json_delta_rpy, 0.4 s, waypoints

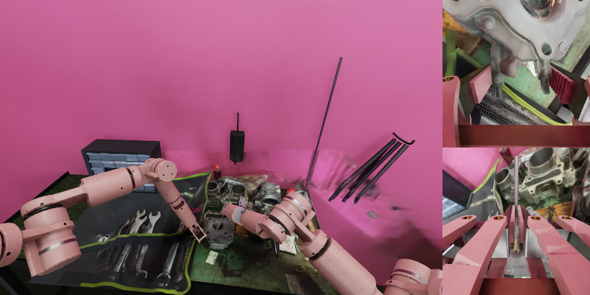R 589 -22 145, 75 27 -61, -9 -87 -49, 4. L 535 65 52, -6 -40 -91, -82 -51 28, 64. Base. Camera 53 -1 712, 86 0 -50, 0 -100 0

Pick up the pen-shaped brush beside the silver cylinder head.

{"right": {"position": {"x": -6.6, "y": 0.1, "z": -0.3}, "rotation": {"roll": -0.1, "pitch": 0.1, "yaw": 0.0}, "grip": 0.00}, "left": {"rotation": {"roll": 0.0, "pitch": 0.0, "yaw": 0.1}, "grip": 0.28}}
